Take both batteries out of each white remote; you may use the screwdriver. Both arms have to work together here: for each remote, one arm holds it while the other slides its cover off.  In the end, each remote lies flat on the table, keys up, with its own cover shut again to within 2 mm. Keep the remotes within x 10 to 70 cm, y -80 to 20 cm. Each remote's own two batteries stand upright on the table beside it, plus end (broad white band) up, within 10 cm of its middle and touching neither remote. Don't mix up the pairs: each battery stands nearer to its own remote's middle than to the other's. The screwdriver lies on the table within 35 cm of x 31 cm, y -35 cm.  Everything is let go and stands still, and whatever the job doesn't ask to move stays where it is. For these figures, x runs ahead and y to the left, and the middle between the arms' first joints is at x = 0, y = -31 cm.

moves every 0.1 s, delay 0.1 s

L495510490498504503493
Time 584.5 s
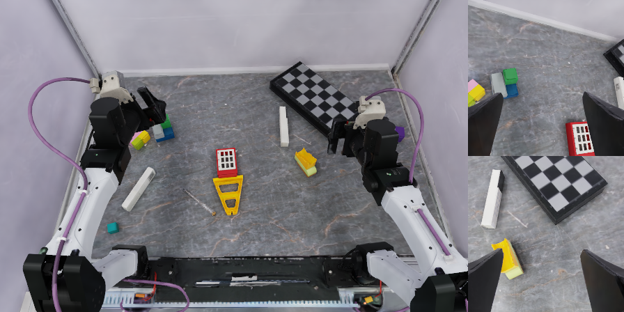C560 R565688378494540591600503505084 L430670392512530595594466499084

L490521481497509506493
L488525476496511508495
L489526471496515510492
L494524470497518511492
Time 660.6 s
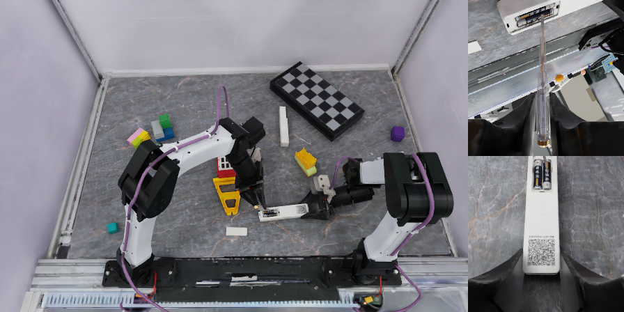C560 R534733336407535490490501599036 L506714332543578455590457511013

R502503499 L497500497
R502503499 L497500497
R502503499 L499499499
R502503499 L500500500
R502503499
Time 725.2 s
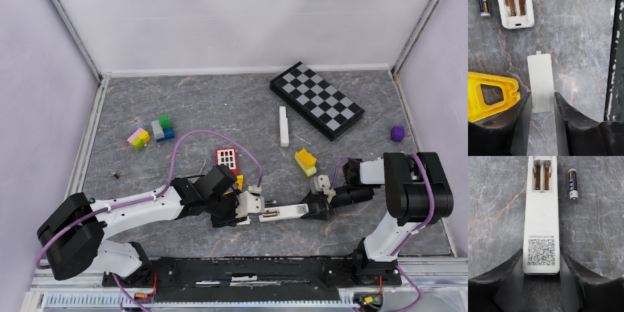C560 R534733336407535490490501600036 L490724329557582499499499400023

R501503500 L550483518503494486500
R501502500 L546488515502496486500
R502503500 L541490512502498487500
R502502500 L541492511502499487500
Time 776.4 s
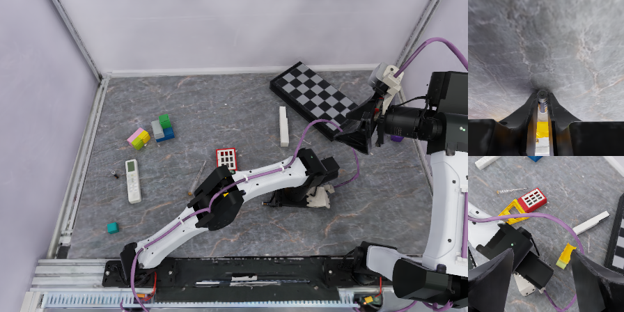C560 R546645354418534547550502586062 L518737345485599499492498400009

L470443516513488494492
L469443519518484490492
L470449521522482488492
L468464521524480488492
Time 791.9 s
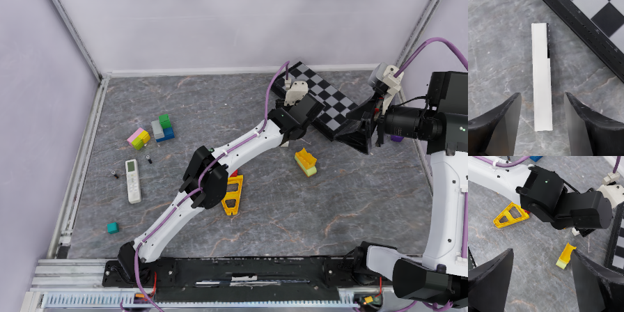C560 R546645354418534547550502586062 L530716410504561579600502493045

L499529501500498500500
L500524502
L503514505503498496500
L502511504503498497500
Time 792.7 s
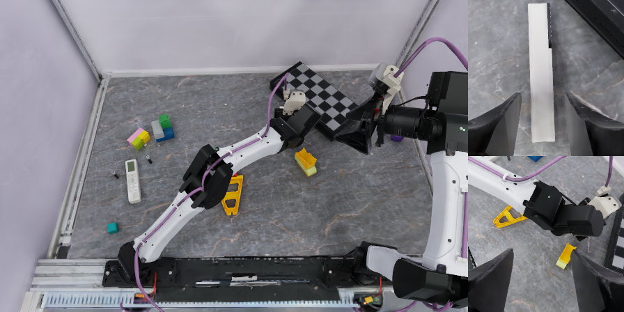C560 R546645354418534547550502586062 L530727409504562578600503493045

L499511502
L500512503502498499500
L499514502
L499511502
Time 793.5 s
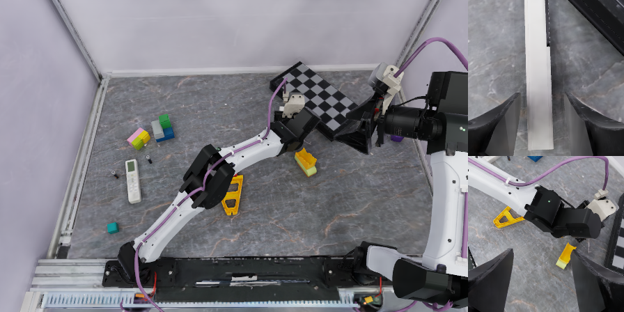C560 R546645354418534547550502586062 L530730410504561579600502493045

L497507501
L498507500
L498505500
L499503500
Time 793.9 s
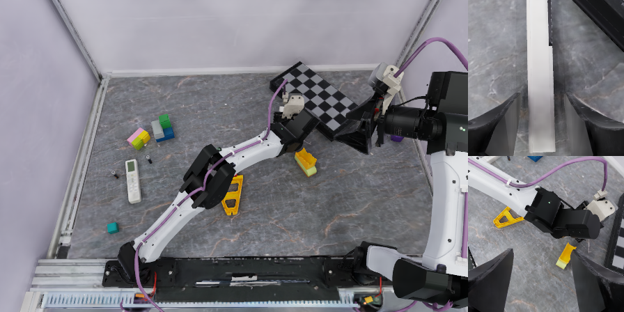C560 R546645354418534547550502586062 L530732410503561579600503494045

hold
hold
L501498500
hold
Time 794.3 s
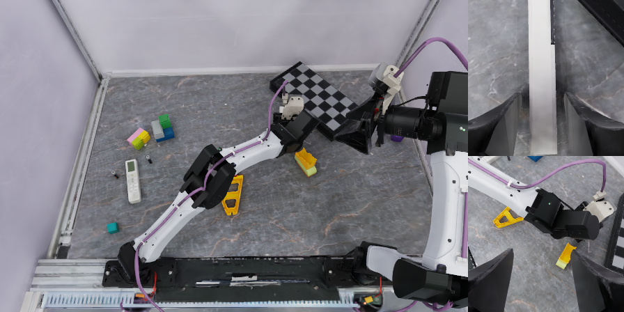C560 R546645354418534547550502586062 L529732410503561579600503494045

hold
L501499500500500500495
L501499500500500500495
L501499500500500500490
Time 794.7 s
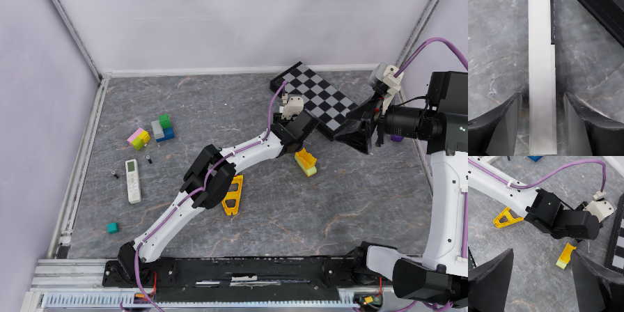C560 R546645354418534547550502586062 L529732410503561579600503494043

L501499500500500500490
L501499500500500500490
L501498500500500500490
L501497500500500500490
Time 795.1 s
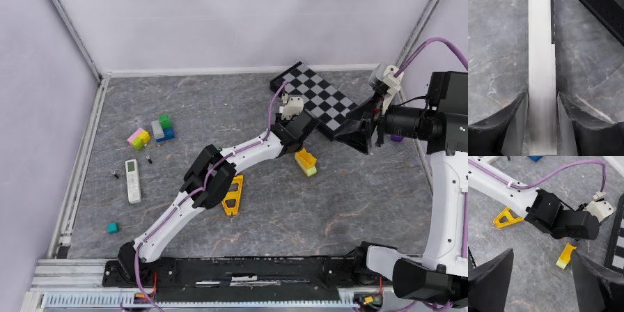C560 R546645354418534547550502586062 L529733410503561579600503495030

L501497500500500500490
L500498500500500500490
L501498500500500500495
L501498500500500499495
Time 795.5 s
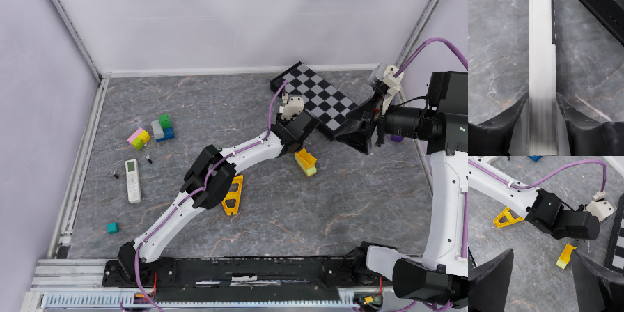C560 R546645354418534547550502586062 L529733410502561579600503495024

L499484496501501501495
L497470491502502502505
L495456487503503503500
L495456488503503502500
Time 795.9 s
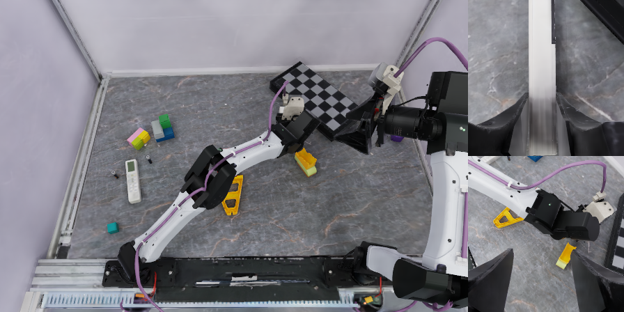C560 R546645354418534547550502586062 L529732409502561579600505494024

L493445486505505503500
L491438485507506504500
L488439483508506506500
L488440476511509508500
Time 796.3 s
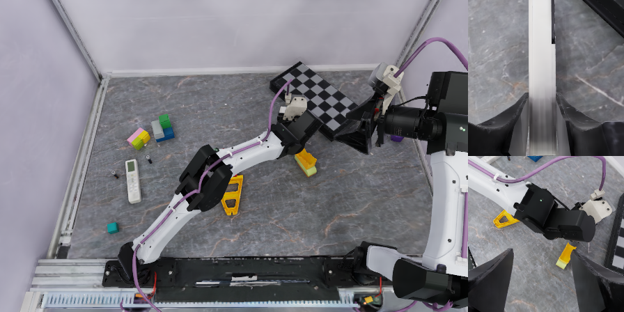C560 R546645354418534547550502586062 L528724404502561579599509490024

L487445470514512511500
L484455464515515514500
L485459464517516514500
L491464479515512509500
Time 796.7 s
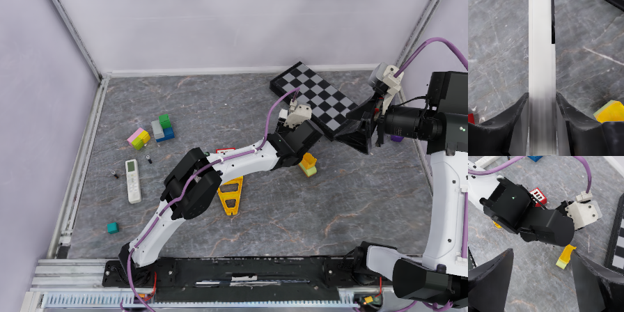C560 R546645354418534547550502586062 L523716392504556583595524479024

L491466480516511508500
L490466479517512508500
L482469470517514512500
L485466464518516513500
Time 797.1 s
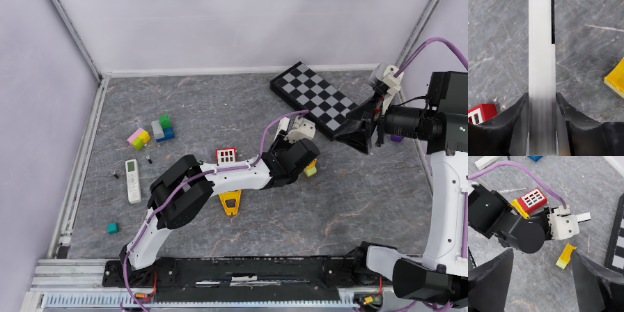C560 R546645354418534547550502586062 L520714383508548587587539470024

L488462465519516511500
L487463466519515511500
L485466466519515512500
L485468466518515512500
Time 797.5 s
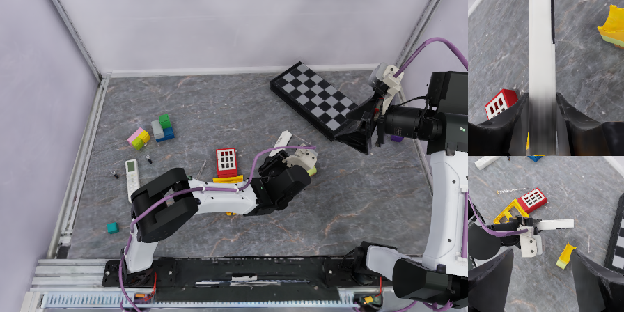C560 R546645354418534547550502586062 L516710370518539590573557461024

R492512493499493500500 L484470466518514512500
R484524487497487500500 L485470466517514512500
R484525486496487500500 L488473477514510508500
R479529481495483501500 L488474477513510508500
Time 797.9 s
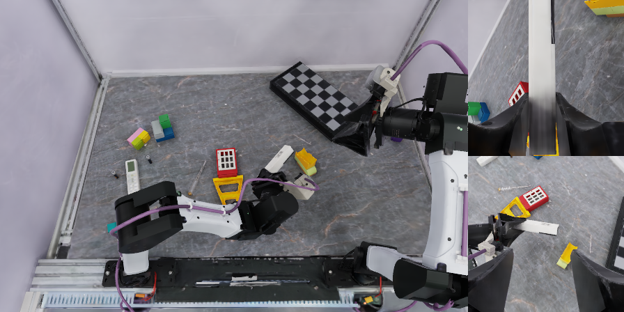C560 R544650353416536541546504589062 L512706356529529591554574459024

R477530479496480501500 L486476475513510508500
R479527482496482502500 L486481478511509507500
R477530481495481502500 L486481473511510508500
R477530480495480502500 L486480473512511509500
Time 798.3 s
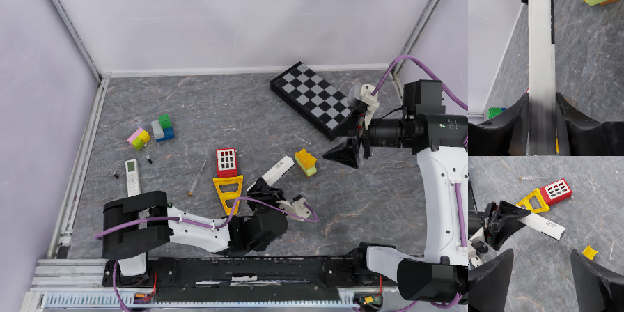C560 R539657349412538528533506594062 L510703349534525591543582461024

R479526481496483503500 L485483477511509508500
R478528480495481503500 L485483474511510509500
R477530479495481503500 L485483473512510509500
R480524481496483503500 L486485477510509508500
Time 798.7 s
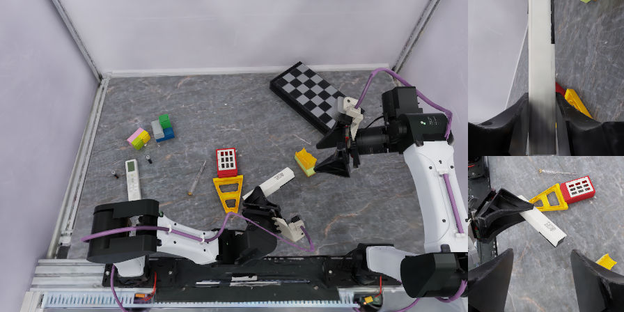C560 R533665344409539512518510598062 L507701340542521589530589465024

R478527479495482503495 L485485474510510509500
R478527479495481503495 L484485473511510510500
R480524480495483503500 L484488477509508508500
R480526480494483503500 L485489476510509509500
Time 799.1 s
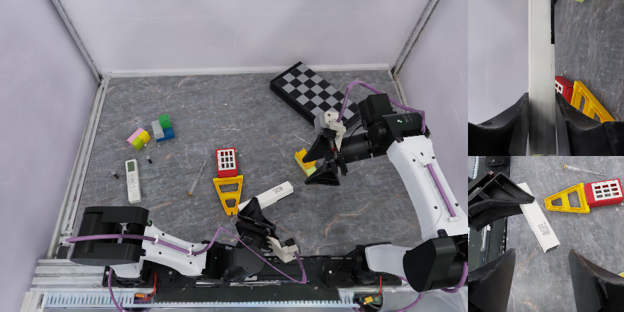C560 R527674339408540495500513599057 L505698330550518585516594471024

R482523481495485503500 L485490480509508509500
R481522479494484504500 L484491479509508510500
R486516484495488504500 L487492485507506507500
R489513487496491504500 L490495495505503505500
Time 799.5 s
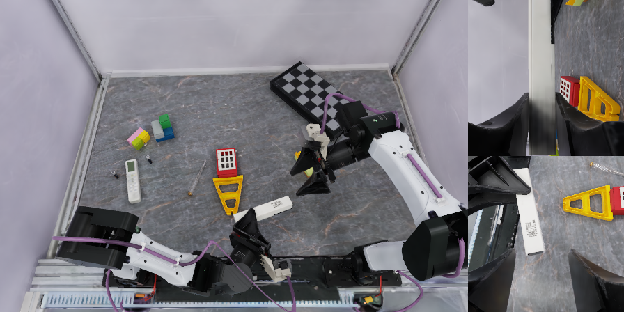C560 R522682335411540480485517597057 L503696322556515581506597477024

R490510486496492504500 L491500502503500504500
R489510485496491504500 L492501503502500503500
R489510487495492503500 L493501503
R491509489495493503500 L493501502
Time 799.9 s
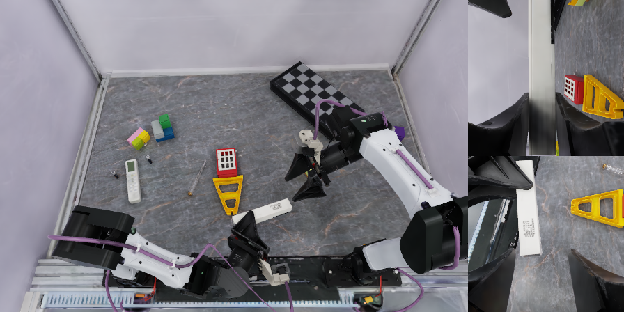C560 R520685333412539472478518596057 L502695321557515581503598480025

R492508489495494503500 L495500502
R492507489496494503500 L497499501
R492507488495494503500
R493506489495495503500
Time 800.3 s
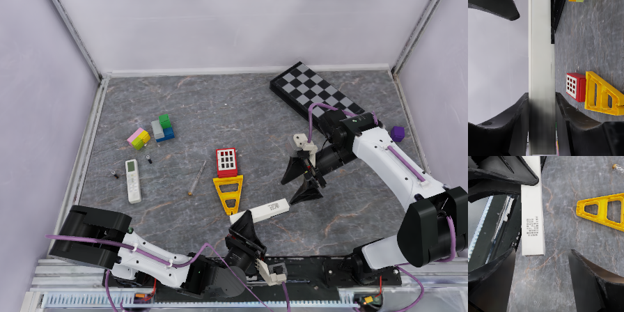C560 R518688332414539467473520594057 L500695321557515581502598481025

R495504491496497503500
R496502492496498503500
R497500492496498503500
R497499492496498503500
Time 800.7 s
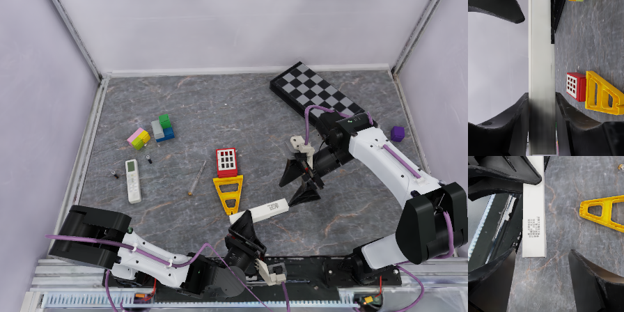C560 R517689331415539465471520594057 L500695321557515581501598481025

R497499492496499503500
R497500492496499503500
R499500494496499502500
R499499497
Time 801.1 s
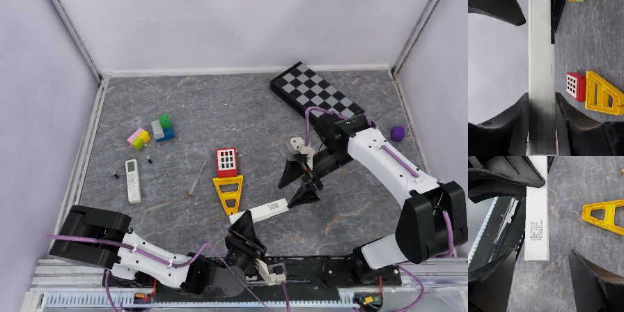C560 R517689330414536464469521593057 L500695321557515581501598481025

R500499498
hold
hold
hold
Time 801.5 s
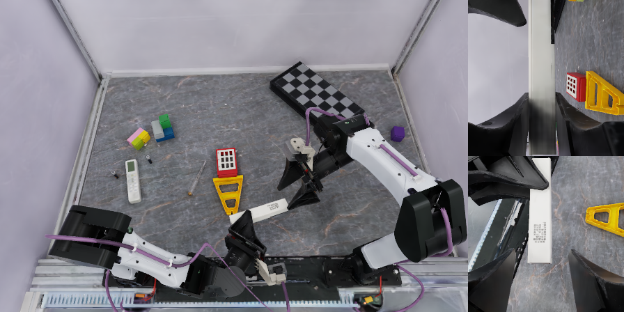C560 R517689329414534462469523592057 L500695321557515581501598481025

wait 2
R498507498
R496515495501501501500
R494521493
R494519494502502503500
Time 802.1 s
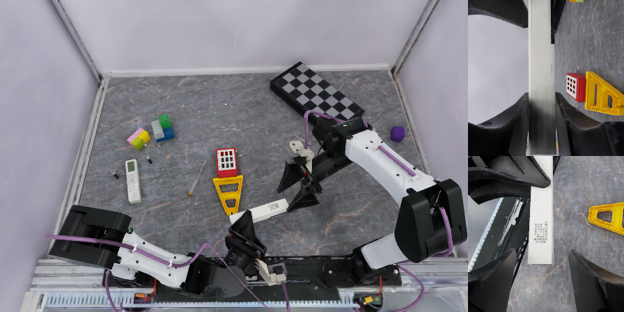C560 R516692327414534461468524592057 L500695321557515581502598481025

R493513500504502504500
R494507503504502504500
R494506503503502503500
R495505502502501502500
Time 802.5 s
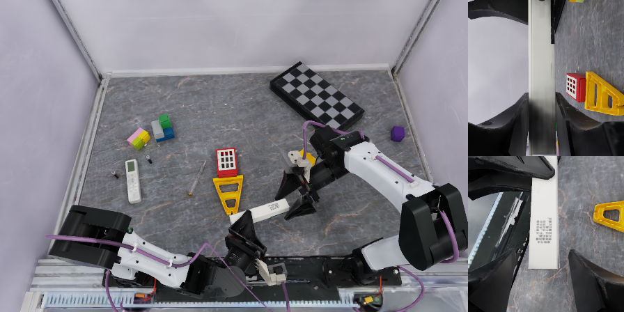C560 R515697325414533462468522592057 L500695321557515581502598481025

R495506500
R496506500502501502500
R496507499501502502500
R496506499501502502500
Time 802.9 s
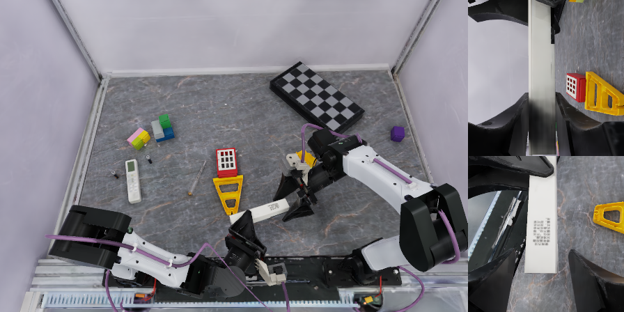C560 R514700324413533462468522592057 L500695321557515581502598481025

R496502501502501502500
R497499502502501502500
R498498503
R498498502
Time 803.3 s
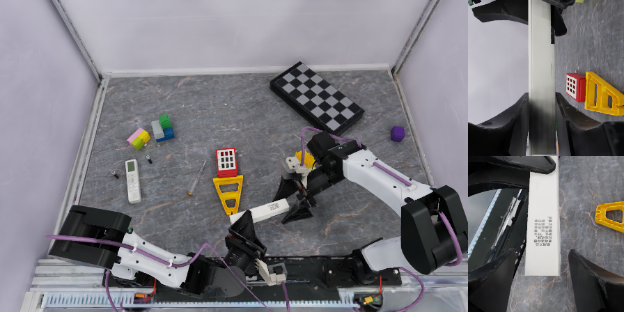C560 R514701324413532462468522592057 L500695321557515581502598481025

R499498502
R499499501
hold
hold
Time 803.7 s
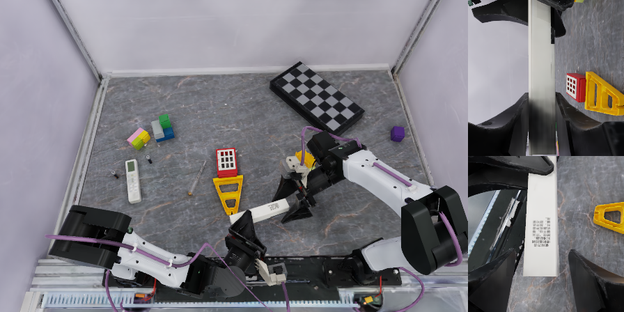C560 R514701324413532463468521592057 L500695321557515581502598481025

hold
hold
hold
hold
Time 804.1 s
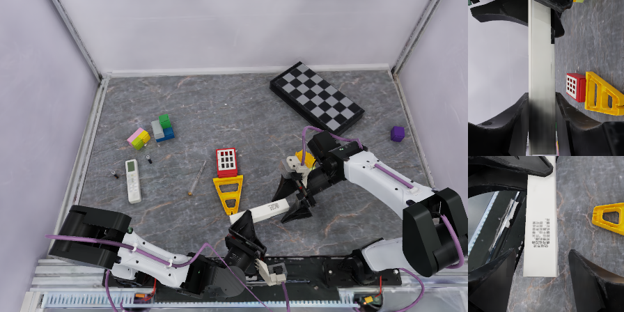C560 R513701324412531464469521593057 L500695321557515581502598481025

R500499500
R500497500
R500497500500500500460
R500497500500500500460
R500497501501500500465
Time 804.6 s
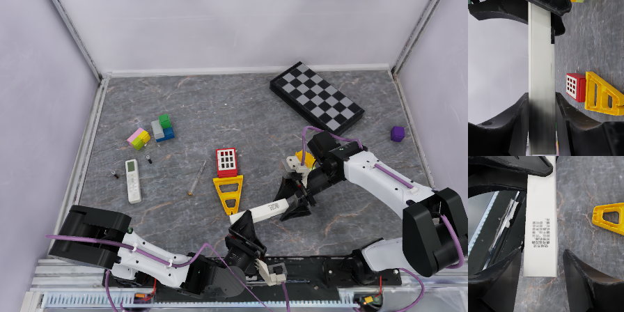C560 R513701324412531464469521593029 L500695321557515581502598481025

R500497501501500500482
R500497501501500500482
R500497501501500500482
R500497501
R500497501
R500497501
R500497501
R500498501
R500498501
R500498501
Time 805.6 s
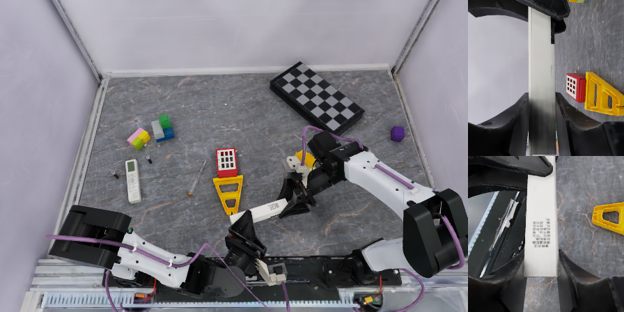C560 R514701324412532464469521593029 L500695321557515581502598481025

R499498501
hold
hold
hold
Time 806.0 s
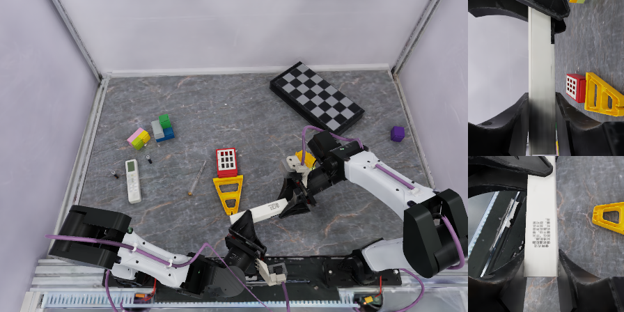C560 R514700324412532464469521593029 L500695321557515581503598481025

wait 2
R502502501500500499490 L496501502501498502500
R504505502501501496490 L493501504502496504500
R506508503501502495490 L489501505503494505500
R508511504501502493490 L485502507504492506500
R510513505502503491490 L481502508505490507500
R512516505502503490490 L477502509506488507500
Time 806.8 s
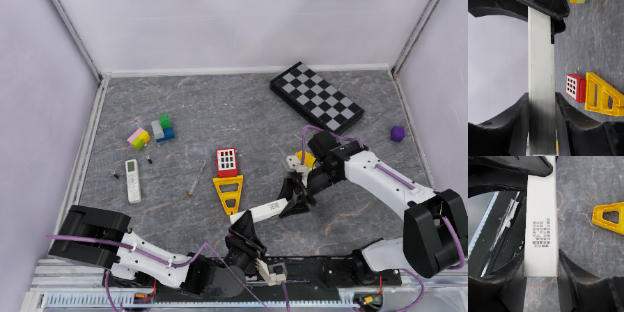C560 R514700324413532464469521593029 L500695321557515581502598481024

R514518506502503488490 L473502511507486508500
R516521507502504487490 L469501512508484508500
R516520506502504487490 L468501512508484508500
R516520506502504487490 L467501511508484508500
R515520506502504487490 L466501511508485508500
R515520506502504487490 L464501511508484508500
R516520506502504487490 L463501511508484508500
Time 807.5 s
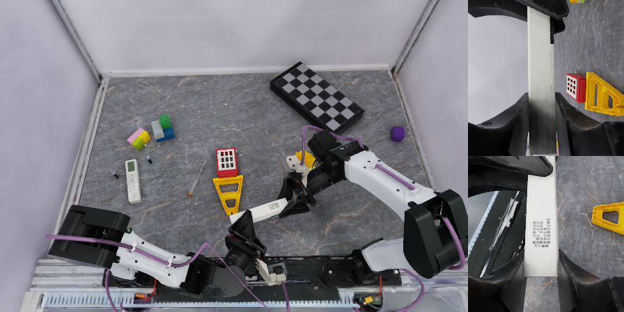C560 R513700324413533464469521593029 L500694321557515581502598481024

R516521506502504487490 L462502511509484508500
R517521506501504487490 L461502511509484508500
R517521507502504487490 L461502511509484508500
R517521507502504487490 L460502511509484508500
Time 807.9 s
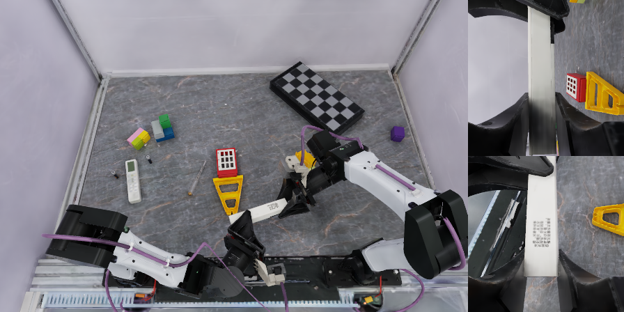C560 R513700324413532463469520593029 L500694321557515580503598480024

R517522507502505487490 L459502511509484508500
R518522508502505486490 L459503510509483509500
R518523508502505486490 L458503511509483509500
R519523509502505486490 L458504511509483509500
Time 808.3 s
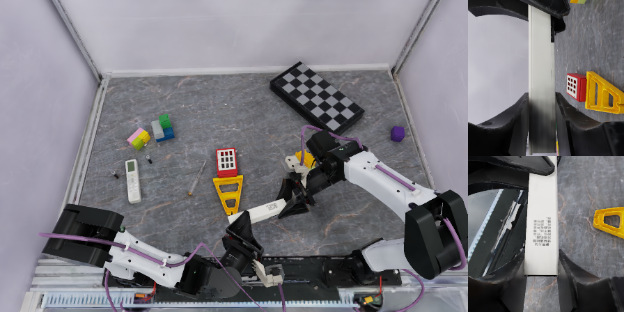C560 R513699323413532463468520592029 L499694320558515580503598480024

R519523509502505486490 L458503511510483509500
R519524510502505486490 L458504511510483509500
R520524510502505485490 L457504511510483509500
R520525510502506485490 L456504512510482509500
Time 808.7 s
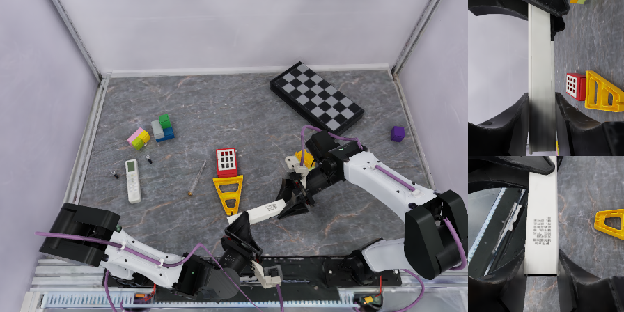C560 R512699323413531462467521592029 L498693320559515579503598480024

R520525511503506485490 L455505512510482509500
R520526511503506485490 L456505513511482509500
R521526512503506485490 L457506513511482509500
R521526512503506485490 L459505514511482509500
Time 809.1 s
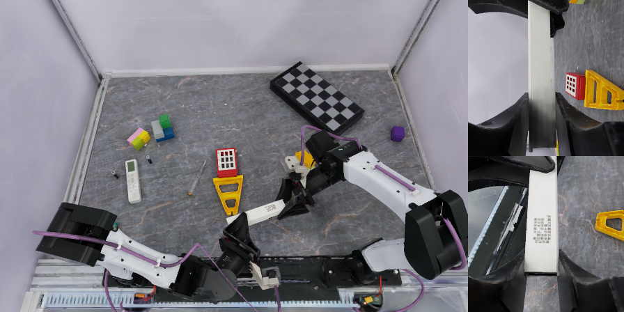C560 R512699323413531462467521592029 L497693319559515579504598479025

R520525510502506486490 L463503513510483509500
R519524510502506486490 L464502513510483509500
R519524510502506486490 L464502513510483510500
R519524510502506486490 L464502513510483510500
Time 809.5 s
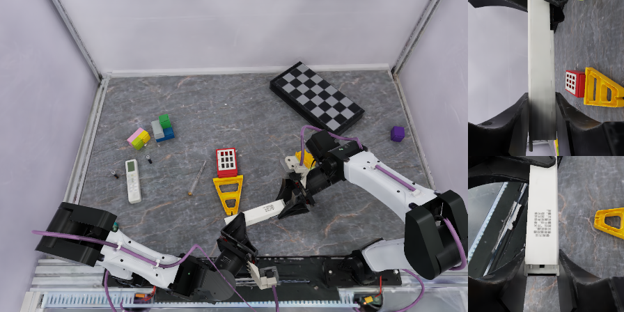C560 R513699323413531462467521592029 L496694319559514580504598479024

R519524510502506486490 L464502513510483510500
R519524510502506486490 L465502513510483510500
R519524510502506486490 L465502513510483509500
R519524510502506486490 L465502513511483509500
